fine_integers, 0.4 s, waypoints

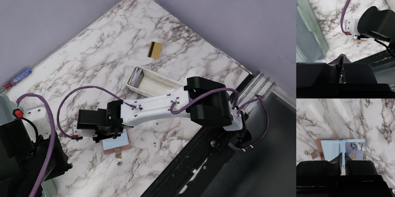R 322 29 19, 19 33 -93, 86 -51 -1, 8. L 316 156 242, 37 -18 -91, -45 -89 -1, 0. Camera 149 3 752, 21 -22 -95, -72 -69 0
32209,2900,1946,-25248,-14277,-4903,810,31578,15623,24234,28987,-6968,6330,0

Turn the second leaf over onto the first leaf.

32029,2777,4527,-25349,-14285,-4972,1052,28348,14389,20024,26833,347,6370,22
